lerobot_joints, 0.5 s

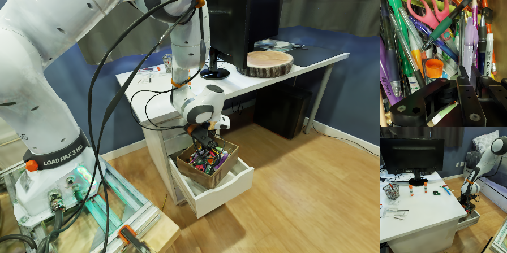R joints -22 60 11 -117 1 172 -11, 489 -56 -192, -2 18 -98, 9 98 17, 10. Camera -26 -501 438, 57 58 -58, 67 -74 -9
{"j1.pos": -22.2, "j2.pos": 60.1, "j3.pos": 10.6, "j4.pos": -116.9, "j5.pos": 0.5, "j6.pos": 172.4, "j7.pos": -10.9, "grip.pos": 12}

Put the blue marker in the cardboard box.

{"j1.pos": -22.7, "j2.pos": 61.9, "j3.pos": 10.9, "j4.pos": -115.6, "j5.pos": 0.3, "j6.pos": 174.3, "j7.pos": -12.3, "grip.pos": 28}
